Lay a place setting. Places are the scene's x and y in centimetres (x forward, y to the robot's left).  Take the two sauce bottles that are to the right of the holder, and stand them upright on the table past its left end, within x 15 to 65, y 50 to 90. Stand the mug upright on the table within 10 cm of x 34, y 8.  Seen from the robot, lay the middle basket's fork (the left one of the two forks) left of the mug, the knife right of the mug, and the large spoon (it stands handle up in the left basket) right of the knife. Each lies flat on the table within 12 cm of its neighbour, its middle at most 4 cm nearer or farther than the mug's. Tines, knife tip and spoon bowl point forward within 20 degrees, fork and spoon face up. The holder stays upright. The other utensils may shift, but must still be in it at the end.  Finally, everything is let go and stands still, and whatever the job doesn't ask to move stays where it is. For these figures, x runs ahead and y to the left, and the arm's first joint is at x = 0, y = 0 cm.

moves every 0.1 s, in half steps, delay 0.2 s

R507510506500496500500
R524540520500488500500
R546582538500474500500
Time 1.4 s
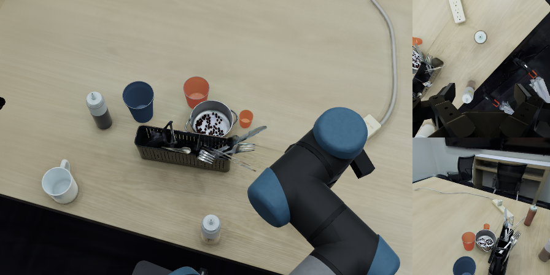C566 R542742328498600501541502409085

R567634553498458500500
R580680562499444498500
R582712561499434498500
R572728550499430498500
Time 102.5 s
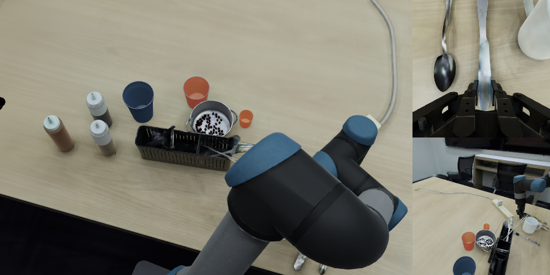C566 R571834350487595471409501542018

R500500500500500502516
R500500500500500500516
R500488500500500500516
R502474500500500500516
R501474502500500500510
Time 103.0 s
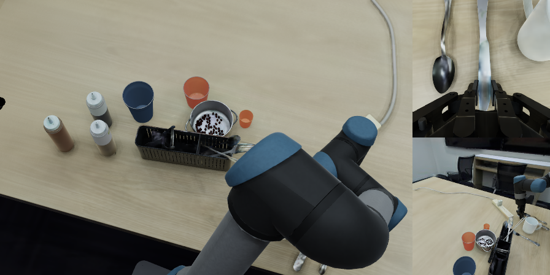C566 R571834350487595471409500542021

R503466503
R503460503
R505454503
R505460505
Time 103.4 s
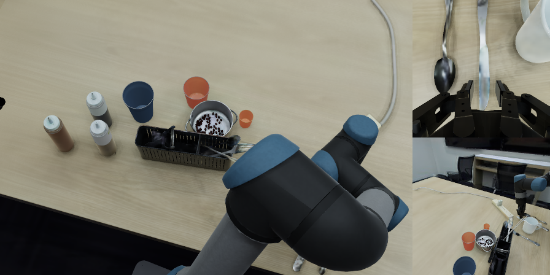C566 R571832349486595471409500542034

R505458505
R505454505
R505450505
R505458505
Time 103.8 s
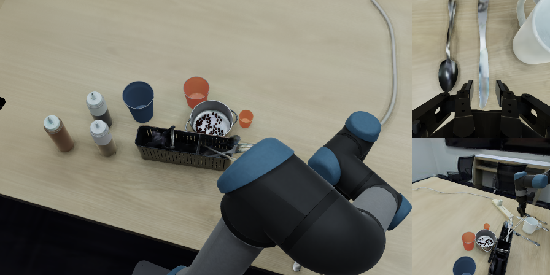C566 R571827349486595471409500542034

R503458505
R503456505
R503464503
R503472505
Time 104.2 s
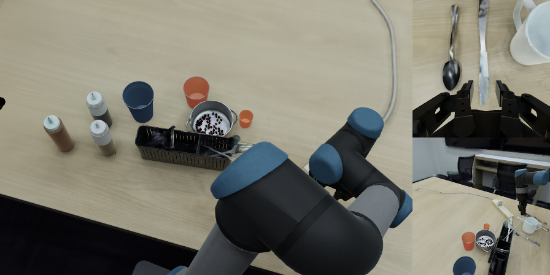C566 R571823349486595471409500542034

R503480505
R505486505
R505490505
R505492505
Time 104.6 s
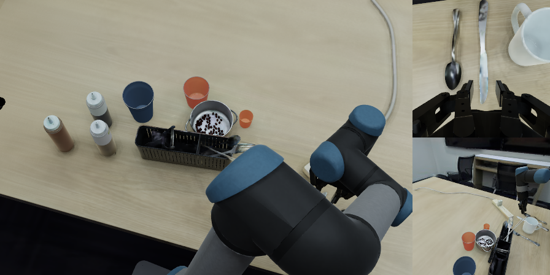C566 R571820349486595471409500542034

R503494503
R503496503
hold
hold
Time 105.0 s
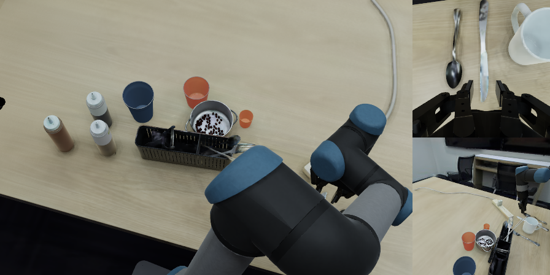C566 R571819350486595471409500542034

hold
hold
hold
hold
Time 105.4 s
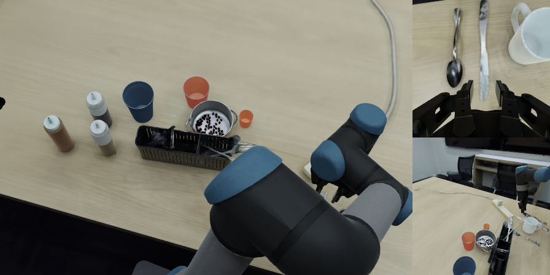C566 R571819350487595471409500542034

hold
hold
hold
hold
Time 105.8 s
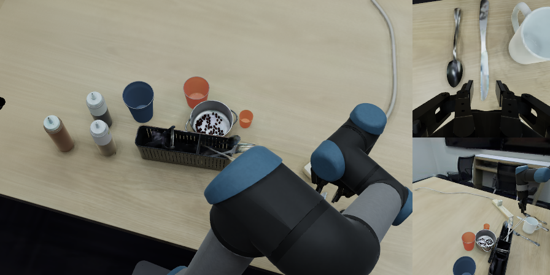C566 R571819350487595471409500542034

hold
hold
hold
hold
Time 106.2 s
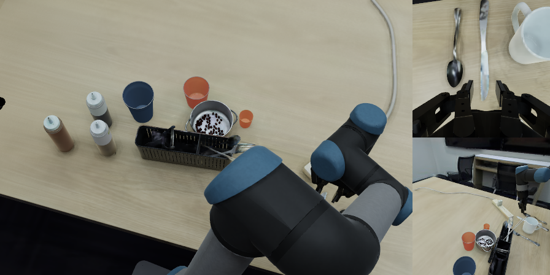C566 R571819350487595471409500542034

done
